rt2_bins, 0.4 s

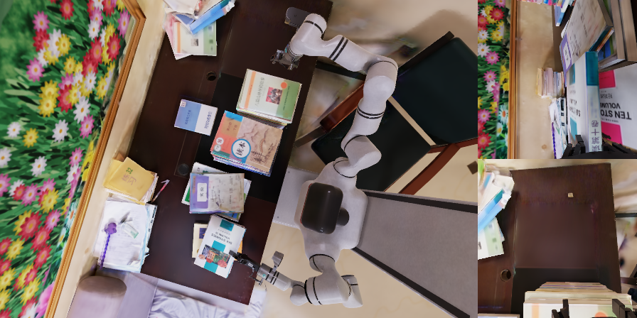R 294 -488 388, 9 -15 -99, -100 -1 -9, 64. L 280 297 124, 95 -19 -24, -24 4 -97, 21. Camera 348 -42 1369, 1 -6 -100, -97 -26 0

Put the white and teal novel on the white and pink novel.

0 128 128 128 128 128 128 2 136 135 104 128 130 138 255
